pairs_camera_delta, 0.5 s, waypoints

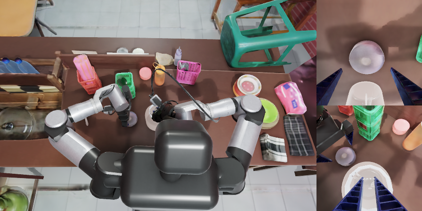R -16 22 1025, -48 -15 87, 70 -66 27, 24. L -180 63 1126, 0 36 93, 2 -93 36, 102. Camera 1144, 1 -37 -93

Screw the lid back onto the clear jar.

R: position x=-1 y=+1 z=+0 rotation rx=+0.2 ry=-0.1 rz=+0.1 grip=+5 | L: position x=+0 y=+0 z=+0 grip=+1
